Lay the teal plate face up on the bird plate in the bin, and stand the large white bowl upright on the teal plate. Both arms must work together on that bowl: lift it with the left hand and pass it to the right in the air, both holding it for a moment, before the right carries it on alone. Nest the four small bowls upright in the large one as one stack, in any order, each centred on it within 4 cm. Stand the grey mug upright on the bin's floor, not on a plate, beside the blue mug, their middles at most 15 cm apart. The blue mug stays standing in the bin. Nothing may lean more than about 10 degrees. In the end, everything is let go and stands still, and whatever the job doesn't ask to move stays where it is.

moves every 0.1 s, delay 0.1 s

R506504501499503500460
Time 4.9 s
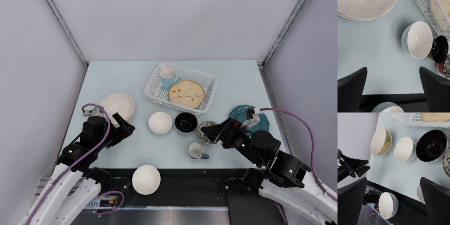C560 R538653322447528580565574517088 L452677331520564574581447524088

R512508502497505501460
R525516505494510502460
R536521507492515503482
R529518504493512503487
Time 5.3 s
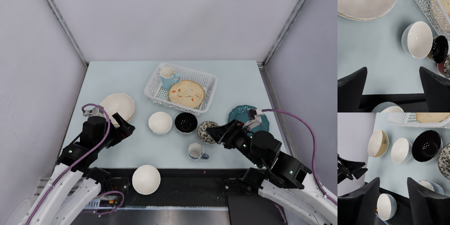C560 R542655324452529582565575511041 L452677331520564574581447524088

R528521502491511503495
R528524501490511503500
R528523502490511503500
R530524501490513504500
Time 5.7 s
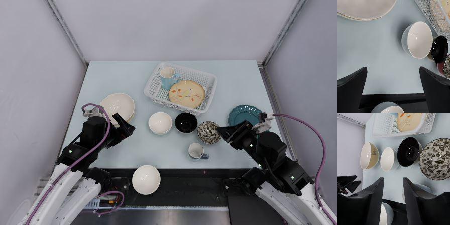C560 R553661326466535587564577495032 L452677331520564574581447524088

R528524499489511505500
R522521499491509505500
R526522500491510505500
R523523499491508504500
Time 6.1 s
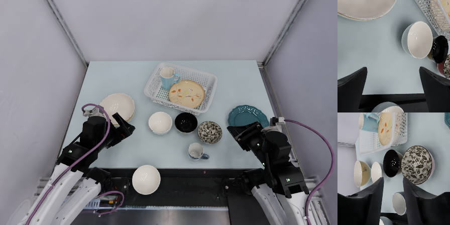C560 R565668328481542589558578476032 L452677331520564574581447524088

R519520499492506503500
R522521500492508503500
R521522501491507503500
R520521501492507503500
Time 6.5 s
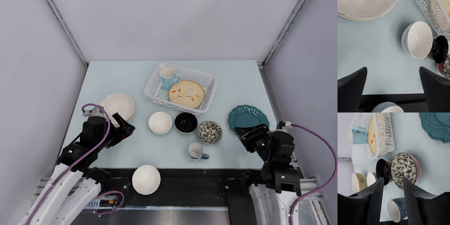C560 R574674329491549587550577462032 L452677331520564574581447524088

R525522503491509503500
R525522503492509503500
R522519503493507502500
R527520505494510501500
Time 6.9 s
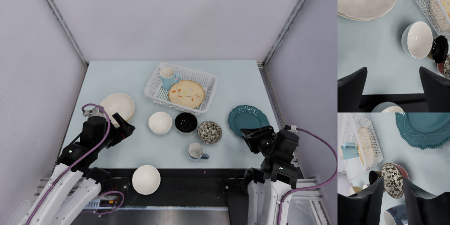C560 R583681330502558581540574446032 L452677331520564574581447524088

R529517508495510500500
R527513509497509499500
R532514510496511499500
R532513510496511498500
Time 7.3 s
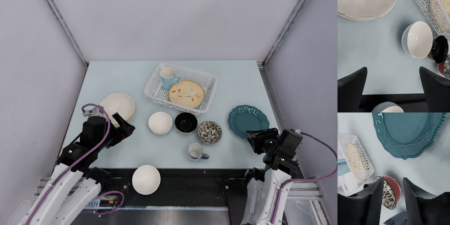C560 R591688330508566574530570435032 L452677331520564574581447524088

R534512510496512498500
R527508508498510497500
R524506507499509496500
R522504507500508496500
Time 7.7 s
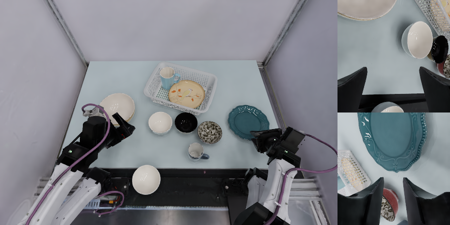C560 R598694332513572568522565427032 L452677331520564574581447524088

R522503506500508497500
R521504506500508498500
R518504504500507499500
R514500504501506498500
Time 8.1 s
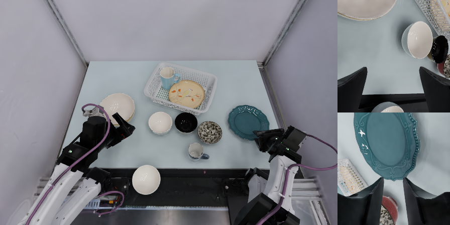C560 R602696333517574565518563424032 L452677331520564574581447524088

R513499504501505497500
R513500504501505497500
R513502504500506498500
R513501503500506498500
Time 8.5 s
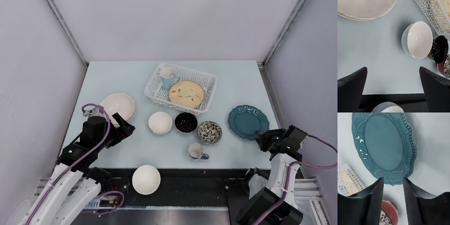C560 R604697333519575564516562423032 L452677331520564574581447524088

R511500503500505498500
R509498502501504498500
R508497502501503498500
R507496502502503498500
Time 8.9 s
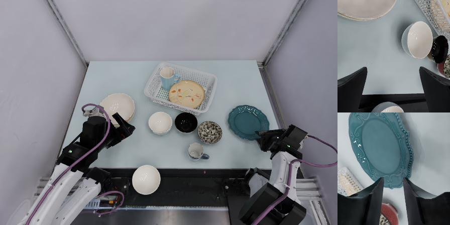C560 R605698333520576562514561422032 L452677331520564574581447524088

R507496502502503498500
R507496502502503498500
R506496502502502498500
R504497501
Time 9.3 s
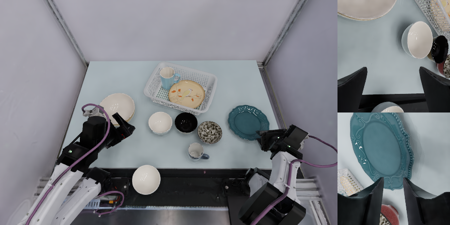C560 R606698334521575563513561422032 L452677331520564574581447524088

R502498501
hold
hold
hold
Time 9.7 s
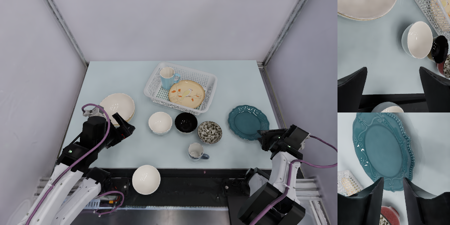C560 R607697334523574563513562423032 L452677331520564574581447524088

hold
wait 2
R500514501
R500524503
R500526503
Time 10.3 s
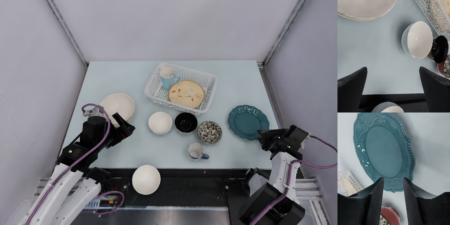C560 R607699334523574564513562423032 L452677331520564574581447524088

R502523505
R504516508
R505513509503500497500
R503510508502500498500
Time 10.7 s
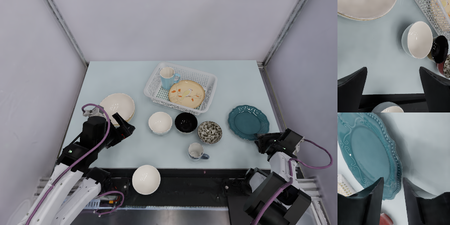C560 R607707334522576562511561421032 L452677331520564574581447524088

R502507510
R501503512
R500503512
R499503511
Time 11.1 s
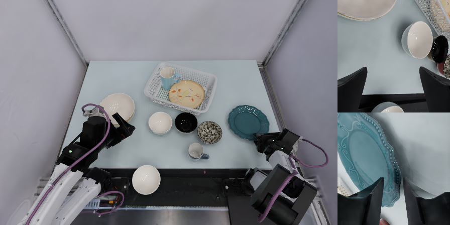C560 R608710336523575562512561422032 L452677331520564574581447524088

R499502511
R498501511
R499500509
R500499507
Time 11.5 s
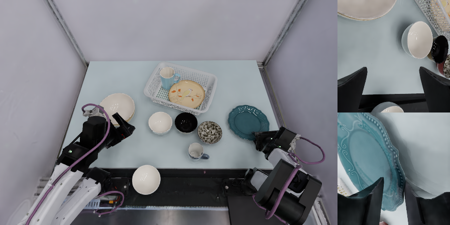C560 R607711338523575562512561422032 L452677331520564574581447524088

R500499505
R500499504
R500499504
R500499504
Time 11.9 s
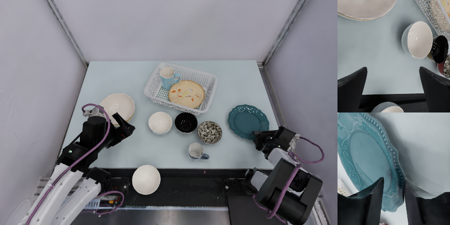C560 R607711339524574562511562422032 L452677331520564574581447524088

R500499503
R499499502
hold
hold
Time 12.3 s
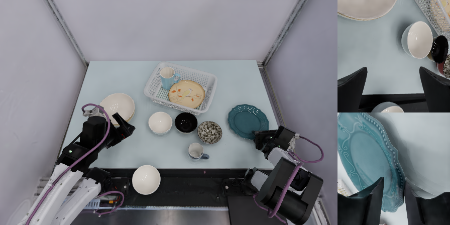C560 R608711339524574563512562422032 L452677331520564574581447524088

hold
hold
hold
hold
R500499500500499500468 L494500506500500501460
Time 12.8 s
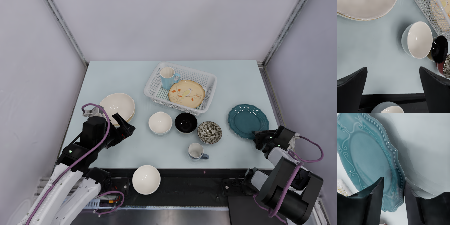C560 R607711339524574563512562422032 L452677331520564574581447524088

R500499500500499500468 L488500511500501502460
R501497502502499499480 L481500518500501504460
R501499501501499498485 L480498522501504505486
R501488500501499498485 L480493527503507505491
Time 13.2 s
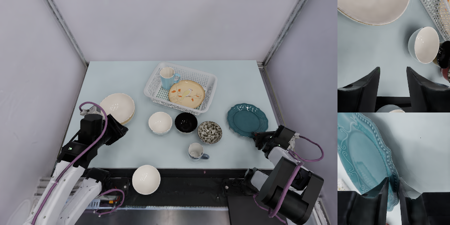C560 R607711340523575562511562422016 L447679334515568572581450530041

R502476500501500498485 L478488532505508506500
R501462500 L477484534507508506500
R500455498499500500487 L478483534507509506500
R499466494496500501491 L483484528508509506500
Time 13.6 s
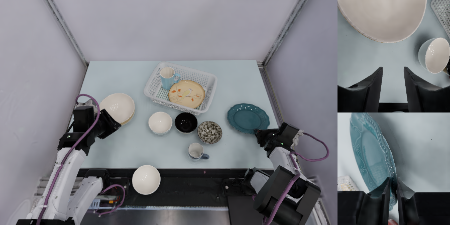C560 R608702341524571566514565425009 L439682341512572568584456532036

R495469492495501503493 L484485527507508506500
R495460498498500502493 L483484527508508506500
R496453503501500501493 L482485528507507505500
R493445509504498499493 L480486528507506505500
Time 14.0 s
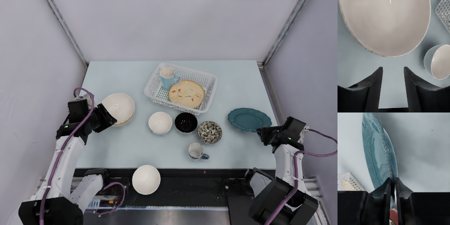C560 R607695338522578559513558419008 L433681347512573567587459529036

R491440515507498499493 L481487527506506505500
R489435519509497498493 L481487527506506506500
R492442519511499499493 L485486523506505505500
R492442519511500499493 L485487522507505505500
